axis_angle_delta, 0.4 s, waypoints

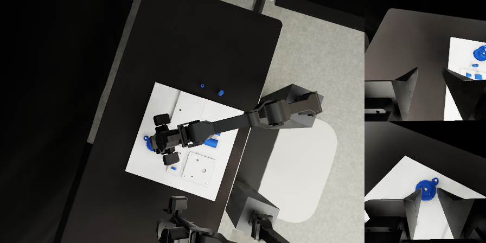R 498 110 62, 53 37 -76, 58 -81 0, 32. L 359 347 136, 55 15 -82, 26 -97 0, 50. Camera 414 40 1196, 2 -4 -100, -93 -38 0

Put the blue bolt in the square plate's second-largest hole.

right position: -1.1 -13.6 0.3; rotation: -0.19 0.27 -0.95 11.5; gripper: 3.3
left position: 0.0 0.0 0.0; rotation: 0.29 0.73 -0.62 0.1; gripper: 5.0
